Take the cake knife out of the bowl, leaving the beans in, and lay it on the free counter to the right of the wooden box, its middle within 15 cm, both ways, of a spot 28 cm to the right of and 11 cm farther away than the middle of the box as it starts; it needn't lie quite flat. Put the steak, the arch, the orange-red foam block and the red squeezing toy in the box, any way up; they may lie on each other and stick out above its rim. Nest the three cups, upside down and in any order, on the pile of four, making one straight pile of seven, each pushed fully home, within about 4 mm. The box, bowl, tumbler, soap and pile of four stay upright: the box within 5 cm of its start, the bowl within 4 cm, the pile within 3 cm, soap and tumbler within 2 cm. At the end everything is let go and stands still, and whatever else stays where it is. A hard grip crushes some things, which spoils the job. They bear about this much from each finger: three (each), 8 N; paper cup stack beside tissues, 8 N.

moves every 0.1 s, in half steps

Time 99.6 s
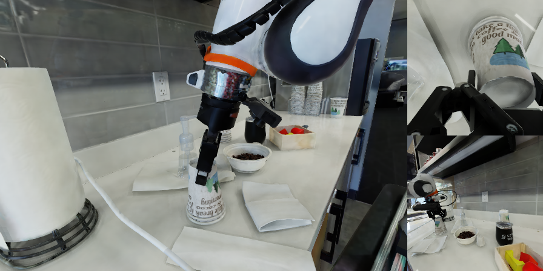C517 R495554344473596504487500401065e604423329

R504504500
R504504500
R504504500
R504504500
R502504500
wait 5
R500502500
R500504500
R500504500
R500504500
R500504500
hold
R500490500
R500476500
R500448500
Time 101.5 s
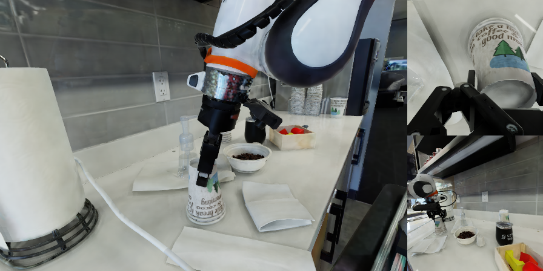C517 R496555344473596504487500401066e605423328

R500420500
R500376500
R498340500
R500316500
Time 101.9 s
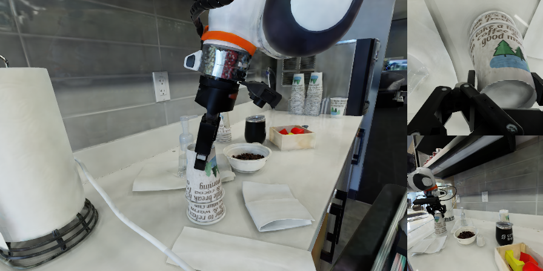C517 R495543344473596504487500401066e612422327

R504354498
R506352497
R517380512
R523394526
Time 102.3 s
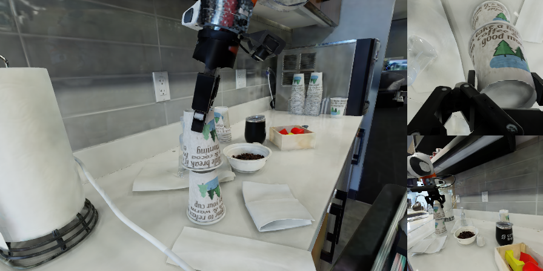C517 R496525345473596504486501401066e624423326

R533426545
R540454558
R545474566
R549486565
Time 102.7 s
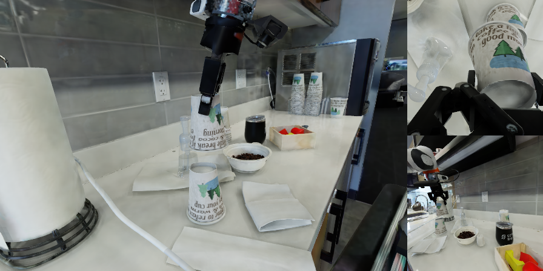C517 R500521354473596505484501401066e628423326

R551490563498494500500
R553490561498494500500
R553488561498494502500
R552486559498494502500
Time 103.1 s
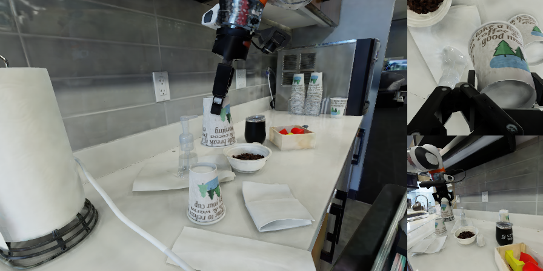C517 R505523363474596505484500401066e630424326

R550486559500494502500
R550486557500494502500
R536484539500492502500
R534484533498492504500
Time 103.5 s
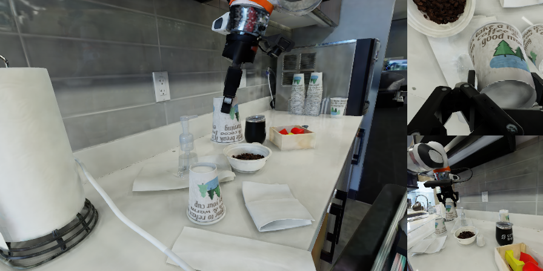C517 R511524373475597505484501401066e633424327

R529484531498492504500
R529484531498494504500
R525482524500494504500
R525468528500494504500
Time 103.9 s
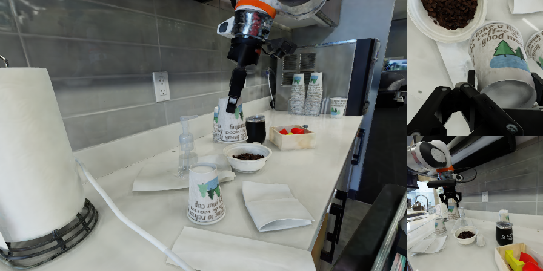C517 R515525379475597504484500401066e634424327

R528452533500494504500
R525454528498494504500
R520458516498494502500
R511464505498494502500
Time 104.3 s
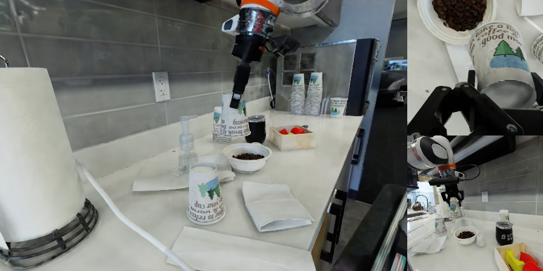C517 R518523383474596505484500401066e636425327

R506468499498494502500
R504472498498494502500
R504472498498494500500
R504474498
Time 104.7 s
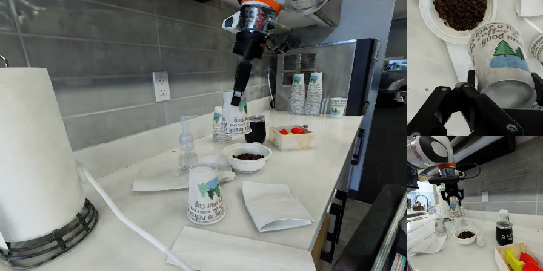C517 R519521383474596504485500401066e637425327

R502480498
R500490498
R498498496
R496504496
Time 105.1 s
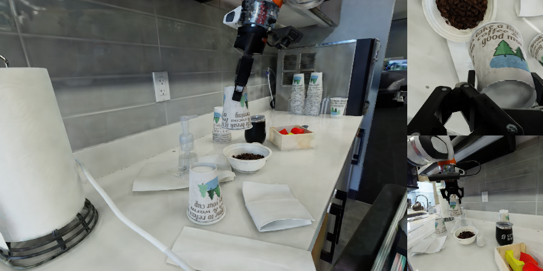C517 R519519383473596504487500401066e639426326

R496504496
R496504496
R496504498
R496504498
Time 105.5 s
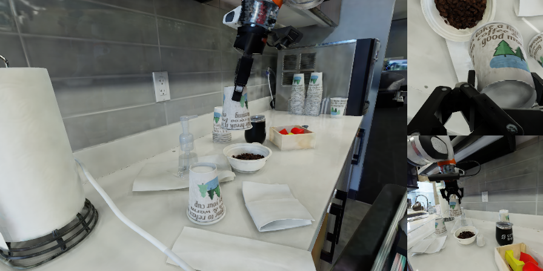C517 R519519383473596504487500401066e639426326

R498504500
R498504500
hold
hold
hold
